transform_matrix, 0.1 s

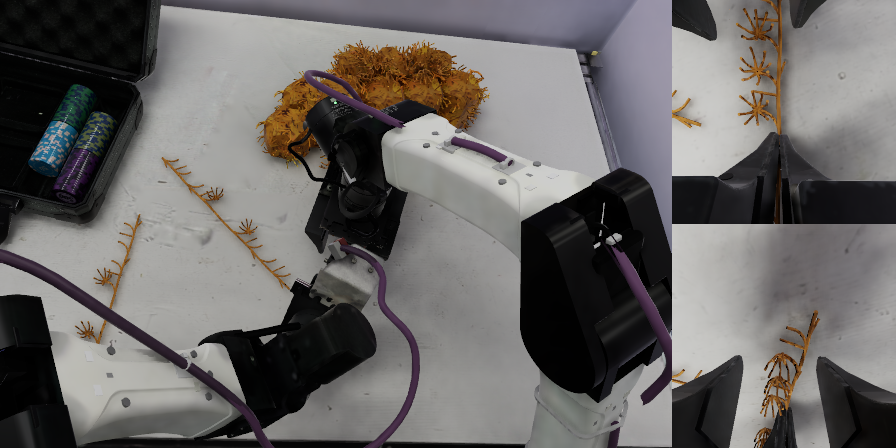R 332 -118 35, 16 -7 -98, -34 -94 1, 55. L 244 -90 24, 73 -40 -56, -48 -87 -1, 4. Camera 3 1 717, 47 -14 -87, -5 -99 13
right matrix: 0.925 -0.345 0.158 0.332 -0.337 -0.939 -0.072 -0.118 0.173 0.013 -0.985 0.035; gripper: 0.055
left matrix: 0.489 -0.484 0.725 0.244 -0.278 -0.875 -0.397 -0.090 0.827 -0.007 -0.562 0.024; gripper: 0.004

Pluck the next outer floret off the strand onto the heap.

right matrix: 0.924 -0.346 0.160 0.331 -0.339 -0.938 -0.075 -0.119 0.176 0.015 -0.984 0.033
left matrix: 0.490 -0.486 0.724 0.243 -0.278 -0.874 -0.398 -0.090 0.826 -0.006 -0.563 0.024; gripper: 0.000
